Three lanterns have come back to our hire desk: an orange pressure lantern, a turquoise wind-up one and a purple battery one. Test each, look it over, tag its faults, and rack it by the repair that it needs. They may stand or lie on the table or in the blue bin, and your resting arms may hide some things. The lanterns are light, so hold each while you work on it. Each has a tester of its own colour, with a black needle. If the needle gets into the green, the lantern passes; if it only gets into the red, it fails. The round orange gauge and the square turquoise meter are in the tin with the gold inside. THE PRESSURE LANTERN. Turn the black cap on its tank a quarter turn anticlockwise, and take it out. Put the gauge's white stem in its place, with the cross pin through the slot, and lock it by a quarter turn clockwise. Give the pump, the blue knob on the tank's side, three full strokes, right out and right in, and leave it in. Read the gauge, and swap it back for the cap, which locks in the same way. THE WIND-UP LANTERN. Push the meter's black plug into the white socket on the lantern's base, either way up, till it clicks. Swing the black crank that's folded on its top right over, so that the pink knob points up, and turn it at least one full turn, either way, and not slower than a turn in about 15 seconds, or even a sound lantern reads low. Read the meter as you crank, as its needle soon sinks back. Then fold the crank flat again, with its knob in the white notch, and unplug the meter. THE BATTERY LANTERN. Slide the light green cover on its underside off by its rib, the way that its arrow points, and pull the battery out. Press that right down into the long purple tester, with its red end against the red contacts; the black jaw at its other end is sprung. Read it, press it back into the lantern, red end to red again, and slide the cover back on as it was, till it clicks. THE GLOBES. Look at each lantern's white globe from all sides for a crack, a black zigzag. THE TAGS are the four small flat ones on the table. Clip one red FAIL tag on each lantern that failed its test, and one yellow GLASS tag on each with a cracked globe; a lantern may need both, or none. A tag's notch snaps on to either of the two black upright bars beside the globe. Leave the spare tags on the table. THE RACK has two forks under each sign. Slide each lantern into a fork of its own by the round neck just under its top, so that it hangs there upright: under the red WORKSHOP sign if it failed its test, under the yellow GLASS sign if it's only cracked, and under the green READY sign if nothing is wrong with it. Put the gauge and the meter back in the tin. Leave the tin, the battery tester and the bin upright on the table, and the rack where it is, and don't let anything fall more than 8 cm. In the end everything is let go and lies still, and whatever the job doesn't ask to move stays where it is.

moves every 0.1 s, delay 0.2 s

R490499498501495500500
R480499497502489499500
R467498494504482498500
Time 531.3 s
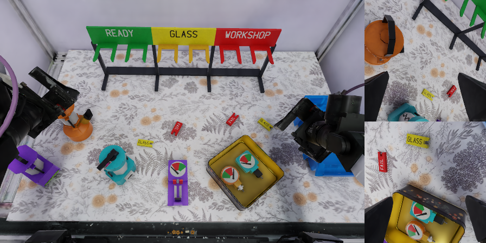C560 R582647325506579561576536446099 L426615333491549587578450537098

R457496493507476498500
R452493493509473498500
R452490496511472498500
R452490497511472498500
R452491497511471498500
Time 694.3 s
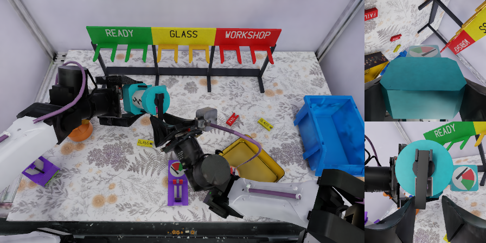C560 R488618325456478587574545549035 L473629345552560560495432573082

R508493487497499501500 L496499506504500503490
R507497489496499501500 L496498507504500503490
R506500490496499500500 L496497507504500503490
R506500490496499500500 L497497508505500503490
R506499490496499501500 L497496508505500502490
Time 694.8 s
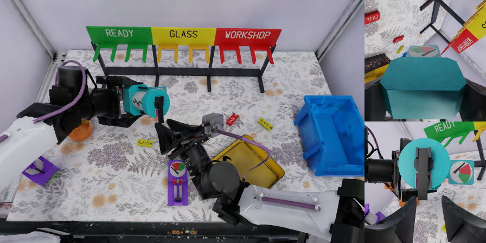C560 R491618321453480586574544550035 L473629345552560560498430571082

R505497492496500501500 L497496508504499502490
R504497494497500502500 L497496508504499502490
R503497497497500502500 L497496508504499501490
R503498498498501502500 L497496508504498501490
R503498499498501502500 L497496508503498501490
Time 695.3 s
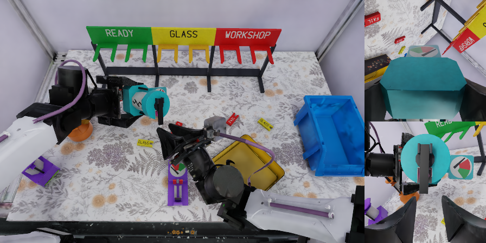C560 R492619318451483586574544551035 L473630345552560560500429570082

R503497499498501502500 L498497506
R502497499 L499499504
R502497499 L499499504
L500499503
L500499502
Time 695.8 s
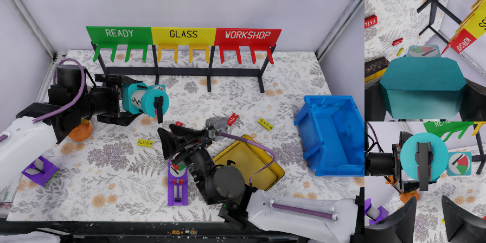C560 R493618318452483586574545550035 L472629346551559563500427569082

L501499502
L501498502
L501498502
L501497501
L501497500
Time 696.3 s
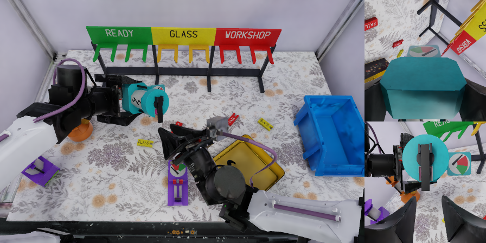C560 R493618318453484587574546549035 L472629347550560563500427569082

L501498500
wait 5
R504487500495501501500
R509474500490501503500
R516461501486503504500
R519448503484505507500
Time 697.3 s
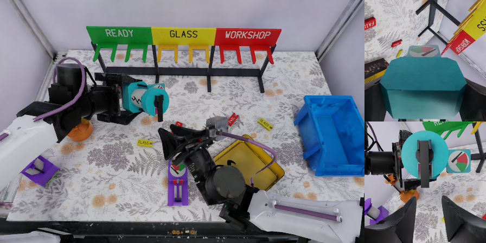C560 R493619317452486587575546548035 L472629347550559563500427568082

R520457505483507505500
R528481510481509500500
R537500513481511497500
R545506515482513497500
R549506514486514498508
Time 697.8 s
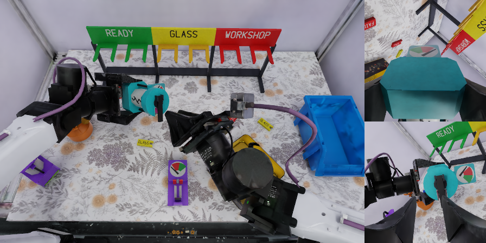C560 R500599316457494590570560538035 L472629347550559563500427568082

R550503513489514500508
R550505513491515500506
R536504511494511500500
R534509513493511502507 L501496501503499499490
R535514517492512503507 L503492503505498498490
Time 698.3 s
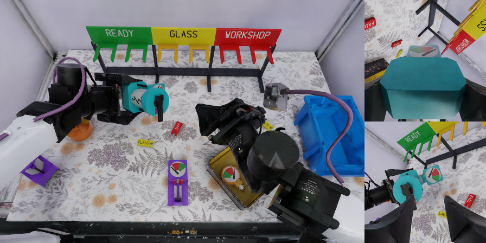C560 R518600321472508596576563517043 L472629347550559563500427568082

R538517519491513504505 L504489505507497497490
R526519522488510509506 L506483507510494494490
R509522523485506513505 L509479508513492492490
R491522525482502517509 L509484504511494493490
R478518526481499520505 L505490499507496495490
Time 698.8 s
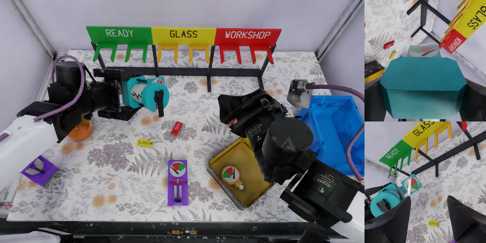C560 R530604327486515598573568500052 L473625350550553568496423563082

R468509524482497523509 L501493498505497497490
R464503522483496525506 L499497496503497498490
R460502521482497525509 L499499495502498499490
R459503521481497524506 L499501494
R459504520480498523509 L500501494
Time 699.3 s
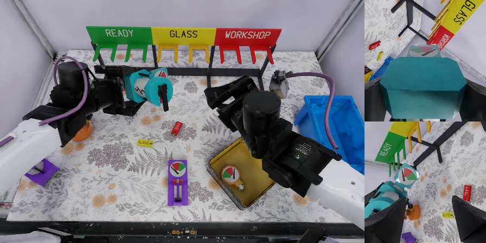C560 R522612336481533592558580483064 L475622352549546574490419557082

R460504520480498522506 L501500496
R461504520479499522500
R462504520479500521500
R464505519478501520500
R467505517479501518500
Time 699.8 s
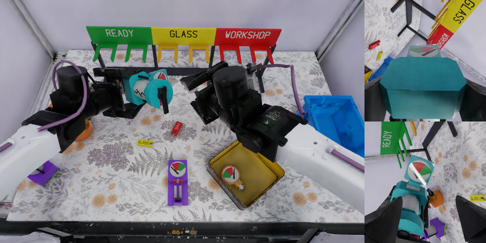C560 R506616343468548582538586465073 L474622351549545575489418556082

R476503513483502515500
R482504513486502511500
R487504512490502508500
R489503514492502507500
R491503514494502506500
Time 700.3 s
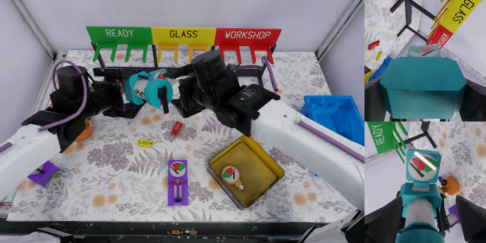C560 R495619348460558571523582447073 L474622351549545575489418556082

R493502513495502505500
R494500513496502504500
R494498513497501504500
R495499514497501504500
R495500513497501503500
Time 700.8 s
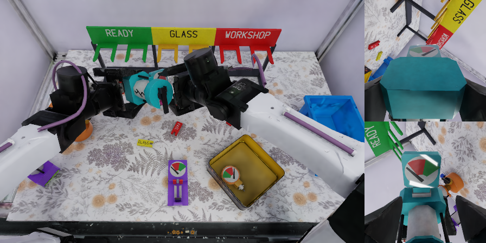C560 R491621350458560568519579441073 L474622351549545575489418556082

R498499511498501502500
R499498510
R500497509 L502500499
R500497509 L502500499
R500497509 L502500499
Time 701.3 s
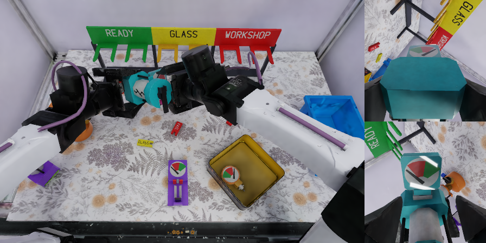C560 R490622351457562566518578439073 L474622351548545576489418556082

R500497509 L502500499
R500497508 L502500499
R500498507 L502500499
R501499505 L503500498
R501500503 L503500498
R501500502 L504500498
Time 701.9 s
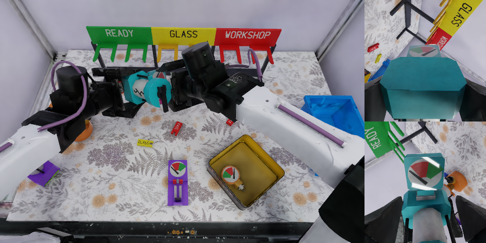C560 R490621353456561566517577439073 L473622351547545576488418556082

R501500502 L504500498
R501500502 L504500498
R501501502 L504500498
R501501502 L503499498
L503500498
L503500498
L503499498
R503500504 L503499498
R504500506 L503499498
R505500506 L503499499
R503501506 L503498499
R500502504 L501498501
R496499500 L492500508501494502490
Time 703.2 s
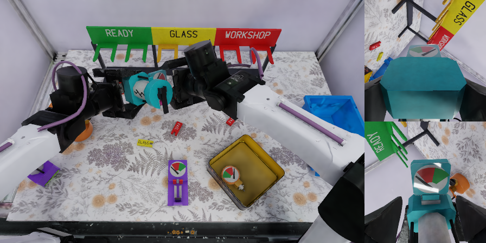C560 R491622355457561567515578439073 L475622350551545573490419558082

R494495498501497501500 L487500511501491502490
R494495498501497501500 L487500511501491502490
R494495497501497501500 L488500510501492502490
R496494495501497500500 L490500509501493501490
R496493494500497500500 L492499507501494501490
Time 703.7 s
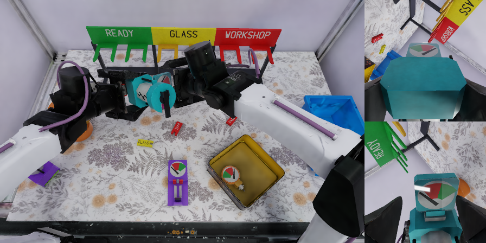C560 R491624358458561567515577439073 L477622349553545572491419558082

R497493494500497500500 L495499505501496500490
R497493493500497500500 L496499503
R497494493 L498498502
R498496493
R499496494
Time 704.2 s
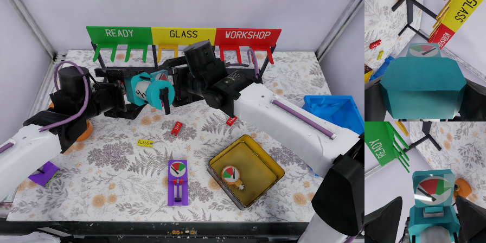C560 R491623358458560568514578439073 L475622350549545574490418557082

R500497495
R500497496
R500496497
R500495498
R500494499
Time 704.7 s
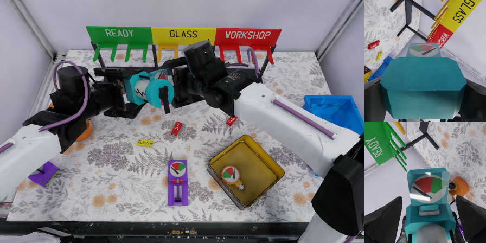C560 R491624357457562566516577438073 L475622351549545575489418556082

R501494500
R501494500
R501494500
R500495499
R500497500
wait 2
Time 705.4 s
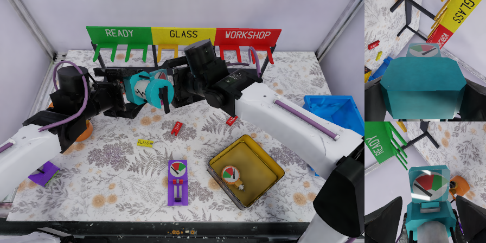C560 R491623357457561566516577439073 L475622351549545575489418556082

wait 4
R498505503
R497508505500499501500
R496510507
R496510506
R494514507
R494517508
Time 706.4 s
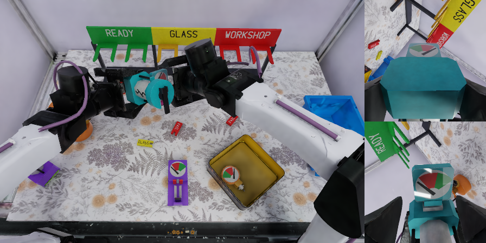C560 R490621357455560567515578440073 L475622351549545575489418556082

R493520510
R492521511
R493520509
R495517507
R496514505
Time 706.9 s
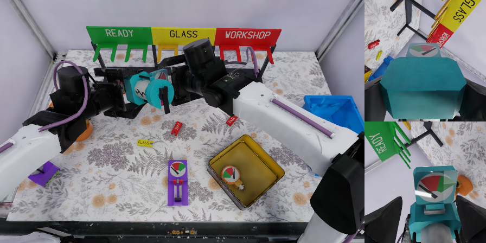C560 R489623359455559567515579440073 L475622351549545575489418556082

R497513505
R497513505
R497513504
R498510503
R500504501
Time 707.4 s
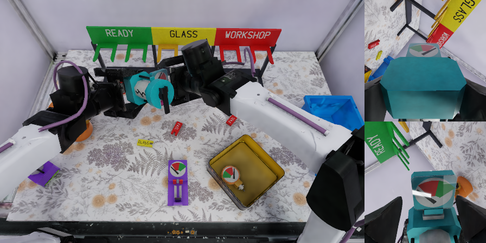C560 R488625359455560566515578440073 L475622351549545575489418556082

R501499501
R501497500
R501497500
R501498500
R501498500
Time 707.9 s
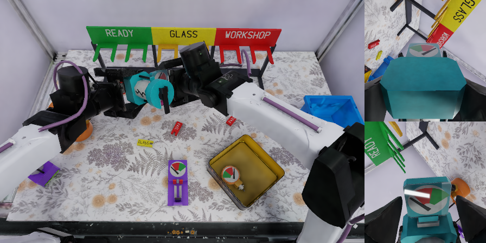C560 R488627360455561566516578439073 L475622351549545575489418556082

R501498500
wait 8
R500499499500500501460
R500499499500500501460
R500499499500500501460
R500500499500500501460
R501500499500500501460
R501500499500500500460
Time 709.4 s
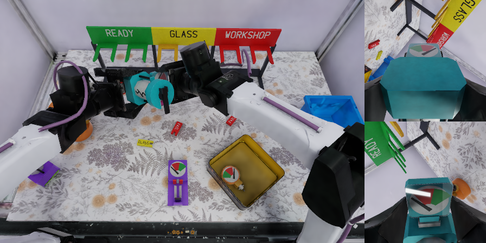C560 R488627360455560566516578439056 L475622351549545575489418556082

R506503504500503499490 L499500500
R512506508500505498490 L498499500
R515509510500507497490 L497498500500499501490
R519511512499508496490 L497497501
R521513514499509495490 L496497501
R524514515499510494490 L496496501
R526515516499511494490 L495496501501498500490
R528516517499512493490 L495496501
R529517518499512493490 L495495501
R531518519499513493490 L495495501
R531517521499509495490 L496497501
R532517524500506497490 L498498500500499500490
R533516526500503499490 L499499500
R533517528500502499490 L500502499499500501490
R533517527501503498490 L500503499
R532519527500506496490 L500504499
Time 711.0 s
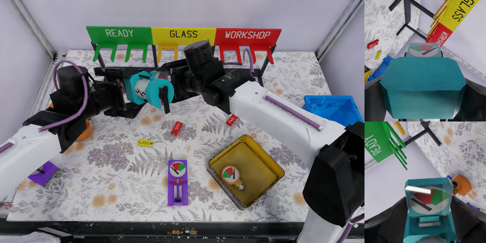C560 R488626361450559564515578440057 L475621351550544575489418555082

R532521526500509494490 L499506499497499502490
R532522526500511493490 L498507499497499502490
R531522526500511493490 L498507499497499502490
R532522526499512493490 L498507499497499502490
R531523526499512493490 L498507499497499502490
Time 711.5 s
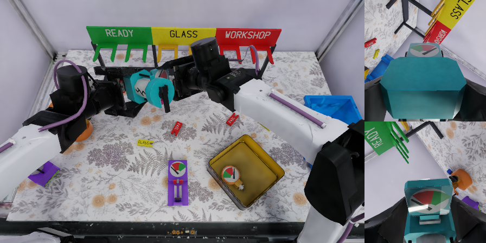C560 R488625361444556561516579442056 L476620351551542575488417555082

R531523526499512493490 L498507499497499502490
R532523526499512493490 L498507499497499502490
R521519516499515492490 L497506499497499502490
R513516507499517490490 L496504499498498502490
R511515505498518490490 L496504499498498502490
R518518510498519489490 L496503499498498502490
R526519514498518489490 L498500499
R530519516498516489490 L499497499
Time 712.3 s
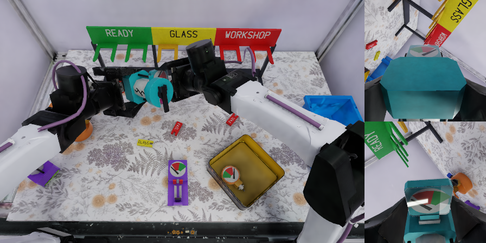C560 R488626361449558564515579441056 L474621351549544575488418556082

R533519519499517489490 L498495499
R536521520499517488490 L498494499501499500490
R539522521499518487490 L498494500
R540523522499519487490 L497494500
R542524523499520486490 L497493500
R540522524499515489490 L499495499
R538520526500511492490 L501497499501500500490
R536518527500507494490 L503499498500501500490
R534516528501503497490 L504500498
R528516523500502498490 L504501498
R508514509 L504503497
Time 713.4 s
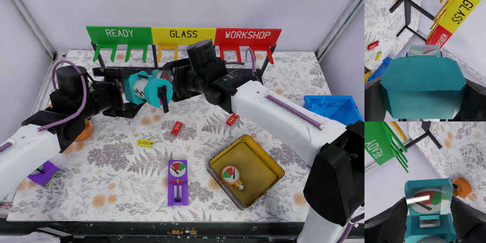C560 R492627364454559566514578440056 L474621351549544575488418556082

R493516498499496499490 L504503497
R487517494498496499490 L503503497
R489518495498497498490 L503503497
R490517496498497498490 L502503498
R492517497498498498490 L501503498
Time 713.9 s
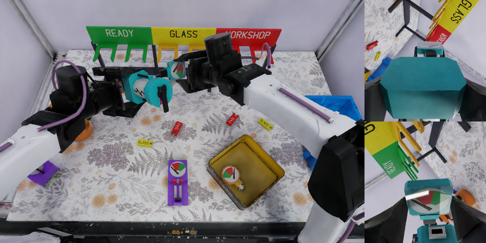C560 R500626369456558569512579440056 L474621351549544575488418556082

R496514499 L501503498
R499508500 L501503498
L501503498
R501496501 L501503499
R501496501 L501502499
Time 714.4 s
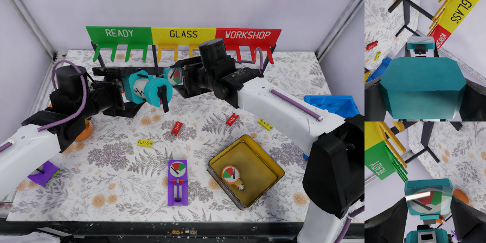C560 R498631368456560566515578439056 L474621351549544575488418556082

R501497501 L501502499
R501497500 L501501499
R501497500
R501497500
R501497500
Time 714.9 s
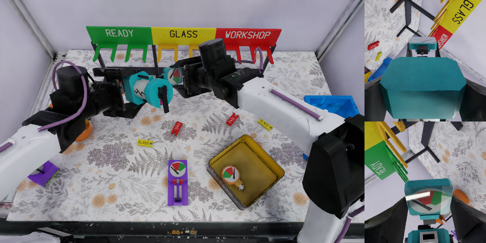C560 R498631368456560566515578439056 L474622351549545575489418556082

R501497500
R501497500
R501497500
R500497500
R500497500
R501497500
R500498500
R500497500
R509502502501498498490
R519506504501497495490
R526510496502494488490
R531513488502491483490
R532514478502488478490
R530510471502486476490
R530509468502485475490
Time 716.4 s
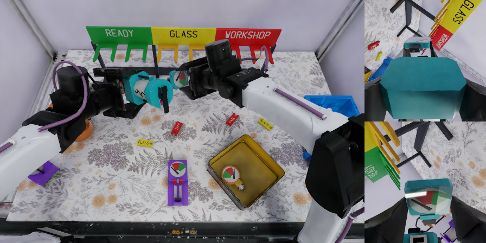C560 R503635368458563565525577441056 L474622351549545575489418556082

R532512468502485475490
R535517469501484474490
R536520470500485474490
R537520471499484474490
R537520470498484474490
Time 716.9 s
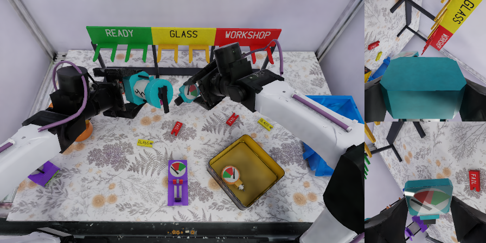C560 R512637356463572559557568454056 L474622351549545575489418556082

R537519469498483474490
R537518468498483474490
R537518467497482475490
R537518468497481475490
R537518468496481476490
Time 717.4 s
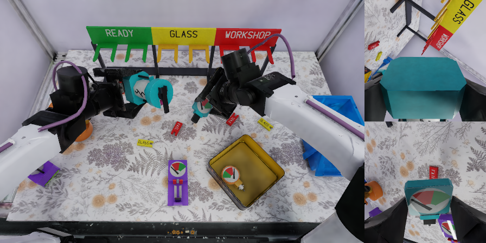C560 R521641348470579554579552467056 L474622351549545575489418556082

R538519468495481476490
R538519467495480476490
R538519467494480476490
R538518466494479477490
R538517466493479478490
